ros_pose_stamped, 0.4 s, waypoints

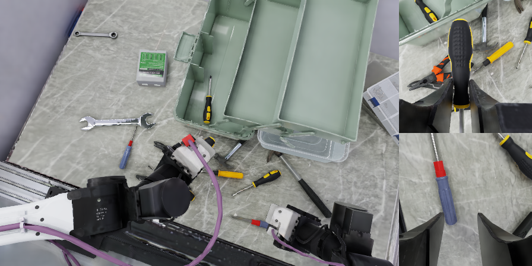R 152 -224 74, 9 54 -84, 100 -7 7, 41. L 210 49 170, 71 -33 -62, -41 -91 2, 20. Camera 160 16 763, 20 6 -98, 33 -95 1
right_pose: {position: {x: 0.1515, y: -0.2242, z: 0.0737}, orientation: {x: -0.694, y: -0.661, z: -0.230, w: 0.170}}
right_gripper: {position: 0.0410}
left_pose: {position: {x: 0.2101, y: 0.0490, z: 0.1701}, orientation: {x: 0.879, y: -0.187, z: 0.426, w: 0.099}}
left_gripper: {position: 0.0201}

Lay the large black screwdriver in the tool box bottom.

right_pose: {position: {x: 0.1296, y: -0.2267, z: 0.0635}, orientation: {x: -0.665, y: -0.684, z: -0.206, w: 0.218}}
right_gripper: {position: 0.0415}
left_pose: {position: {x: 0.2643, y: 0.0528, z: 0.2127}, orientation: {x: 0.883, y: -0.093, z: 0.444, w: 0.118}}
left_gripper: {position: 0.0000}
